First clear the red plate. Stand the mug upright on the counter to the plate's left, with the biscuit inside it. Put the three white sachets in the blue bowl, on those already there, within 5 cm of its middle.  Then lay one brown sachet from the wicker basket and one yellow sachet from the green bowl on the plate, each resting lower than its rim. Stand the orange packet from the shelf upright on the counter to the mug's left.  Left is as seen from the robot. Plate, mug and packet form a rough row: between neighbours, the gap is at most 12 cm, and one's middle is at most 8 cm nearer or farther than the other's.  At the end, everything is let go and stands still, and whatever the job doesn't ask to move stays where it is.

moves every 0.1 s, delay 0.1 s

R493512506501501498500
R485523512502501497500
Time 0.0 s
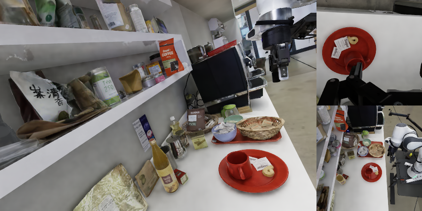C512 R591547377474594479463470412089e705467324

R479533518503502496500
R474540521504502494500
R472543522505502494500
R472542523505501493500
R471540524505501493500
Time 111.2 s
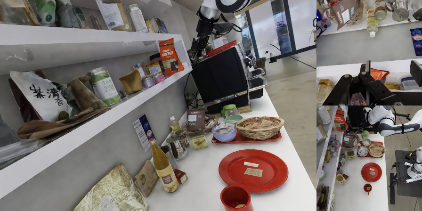C512 R551501458452577543435502424064e669457350

R484429543509497501500
R486450532507498499500
R489471521505499497500
R491490511503500496500
R493498507502500496500
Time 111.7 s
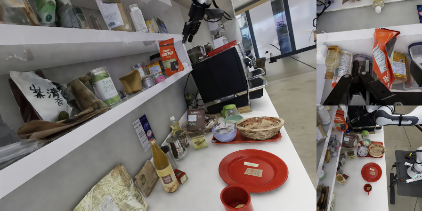C512 R548480469448571548436504424064e662458352

R495500505501499496500
R497499505501499497500
R498499504
R499499502
hold
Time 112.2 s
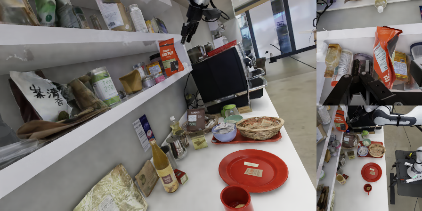C512 R547481470449572548436507423064e659458352

hold
hold
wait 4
R492505503500499500500
R483510507500497500500
R475515512500496500500
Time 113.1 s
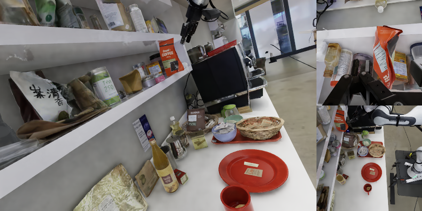C512 R546481470449572547438506422064e656459353

R470517517501496500500
R468516521502497499500
R468514525503498499500
R471511527503499499500
R475509527
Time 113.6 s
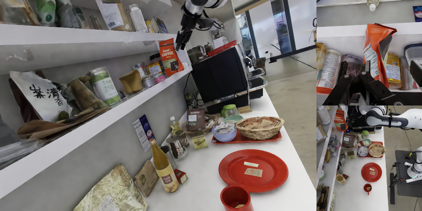C512 R537487473446572543443505418064e647461354

R479507524
R486504519
R488503516
R490503514
R491503513
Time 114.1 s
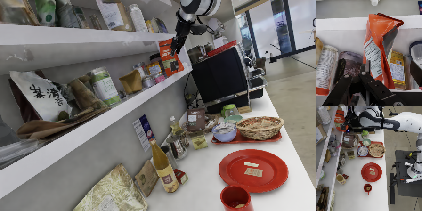C512 R530489478446572544443507418064e637465357

R492504513
R492504512
R492505512
R493505512
R495504510
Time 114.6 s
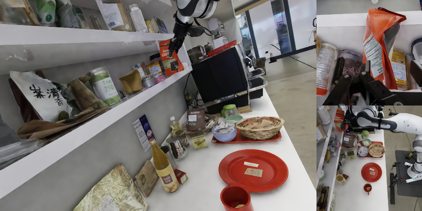C512 R527490480446572544443507418064e633467359

R497503509
R499502507
R500502506
R501503506
R501503506
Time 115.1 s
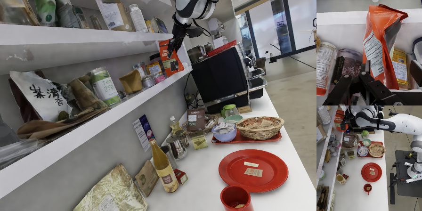C512 R526490481446572544443508418064e631468360

R501503506
R500502504
hold
hold
hold
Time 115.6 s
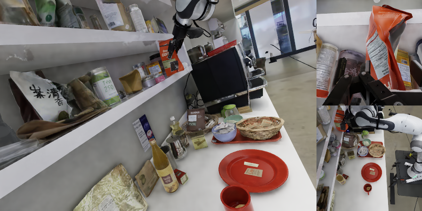C512 R526491483447572544442507419064e631469361

hold
hold
hold
R501500499500501500460
R501500499500501500460
R501500499500501500460
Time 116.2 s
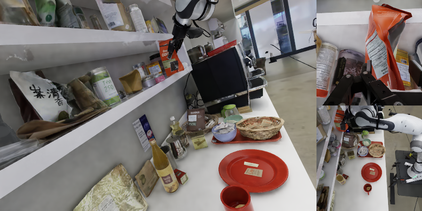C512 R526491483446572544442507419051e631469361

R501500499500501500460
R501500499500501500460
R501500499500501500470
R501500499500501500480
R501500499500500500487
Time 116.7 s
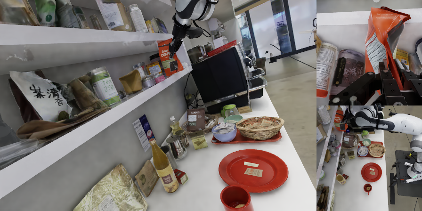C512 R526491483446572544442507419012e631469361

R501500500500500500489
R501500500500500500490
R501500500500500500490
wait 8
R506499495
R511498492
R523497483
R534497476
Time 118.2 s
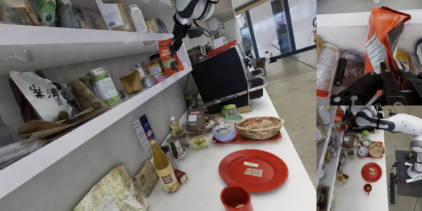C512 R527491482447572545442507419010e633468360

R541497469
R532497473
R530500467499498503491
R529502464500498503491
R530504460501498503491
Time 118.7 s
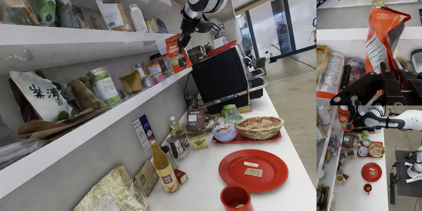C512 R540491474449573545441508419010e648461354

R523502466501498503491
R512506462500496504491
R502509459501495504491
R495514456501494503491
R494511465502495503491
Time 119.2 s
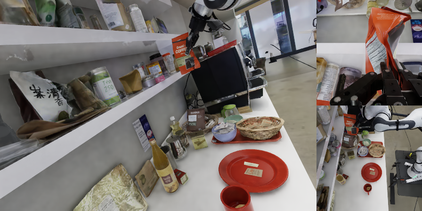C512 R545496462448574542444507418010e661458352

R492511466502496503491
R492511467502496503491
R491514464502496503491
R493509471502496503491
R494509471502496504491
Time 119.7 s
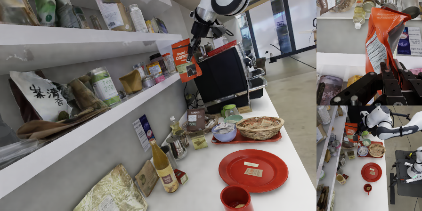C512 R541504449445574539449507414010e667457350

R494510470502496504491
R492512466502496503491
R494508472502497503491
R493509472502497503491
R493510471502497503491
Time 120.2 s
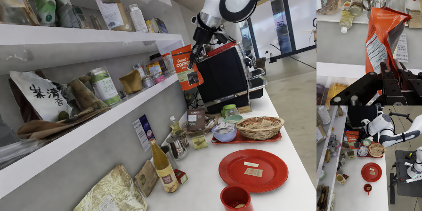C512 R537512436443574535454507411010e670457348

R492513468502496503491
R494508475502497503491
R493509474502497503491
R493510473502497503491
R491512469501497504491
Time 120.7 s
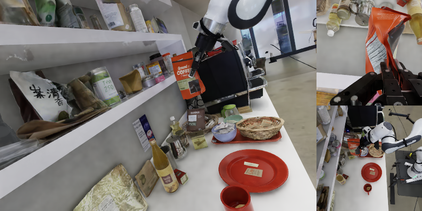C512 R533521423441574532460507409010e671457347

R493508476501498503491
R493509475501498503491
R492510474502497503491
R490513470502496503491
R492509478502497503491
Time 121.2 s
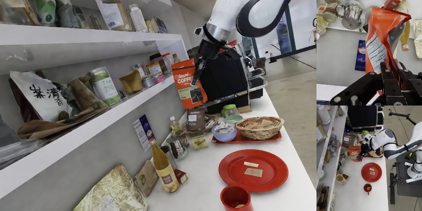C512 R530528411439574529464507407010e670457346

R491510477501498503491
R489511477501498503491
R487515472501497503491
R488512480502498503491
R487514479502498503491
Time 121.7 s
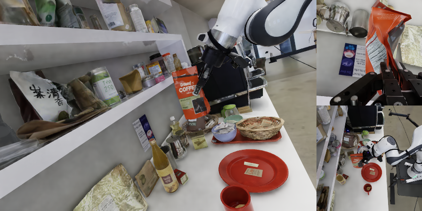C512 R527535398437574525469506405010e669457345

R486515479502498503491
R485517476501497503491
R487513484501498502491
R486514483501498502491
R485514481501498502491
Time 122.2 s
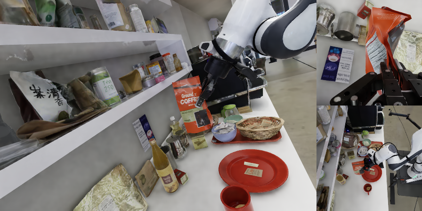C512 R524543386436574522475506403010e665457344

R484517476501498503491
R486513483501499503491
R485515482501498503491
R484516481501498503491
R483519477500497503491
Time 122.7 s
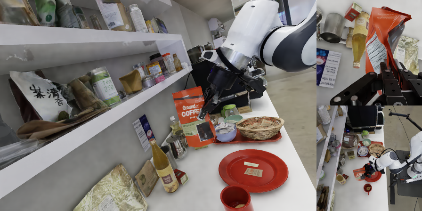C512 R520551374435573519480508402010e659457342

R484514484499498502491
R481514483499498503491
R477512482499498503491
R478507488499499504491
R476511484499499504491
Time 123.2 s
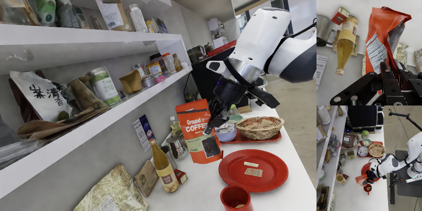C512 R519560361434574516485509401010e652458342

R477507491498500503491
R474509485498499503491
R473512479498498503491
R472516472499497503491
R473512480
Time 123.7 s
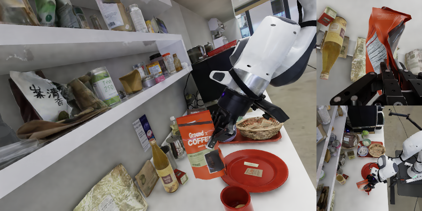C512 R516566353433573513490508401010e646459344

R471513479500499502491
R471514477500499502491
R471517472500498502491
R474513478500499503491
R474515478499498503491
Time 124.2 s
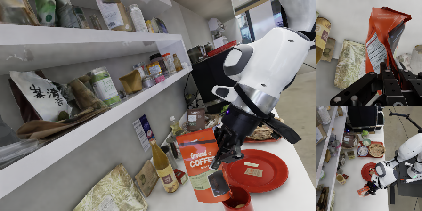C512 R512574341433574509495508400010e638462345

R473517477499498503491
R472520474499497503491
R474516480499499503491
R475521481499499503491
R475526483499499503491
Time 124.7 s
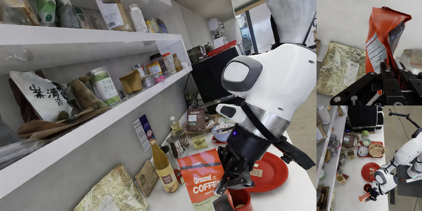C512 R509582331432573506500508400010e629466346

R477523488
R478526491
R479528494498501502491
R480531498498502502491
R481534500498502502491
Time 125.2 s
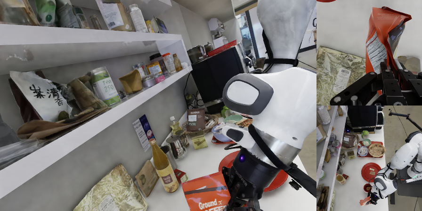C512 R507594324432573505503509400010e621471348

R482523503498502503491
R483522505498502503491
R483518506497503503491
R484517507497503503491
R485511506498503503491
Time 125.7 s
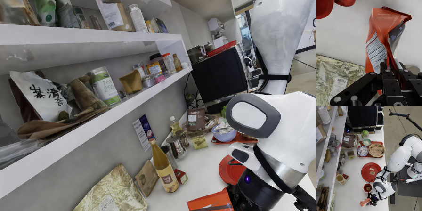C512 R506605323432573505503509400010e614477351

R485509506498503502491
R485507505498502502491
R485505505498502503491
R485505506498502503491
R486505507498503503491
